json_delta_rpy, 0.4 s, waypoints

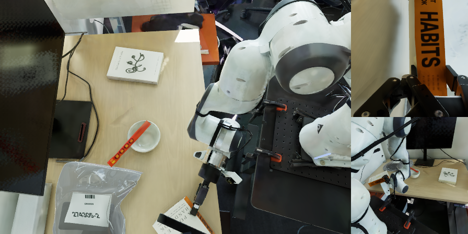R 391 355 73, 18 97 -16, 3 16 99, 45. Camera 451 376 950, 10 -37 -93, -97 -25 0

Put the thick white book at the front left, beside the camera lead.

{"arm": {"position": {"x": -0.2, "y": 19.0, "z": -6.7}, "rotation": {"roll": -1.5, "pitch": 0.3, "yaw": 0.4}, "grip": 0.10}}
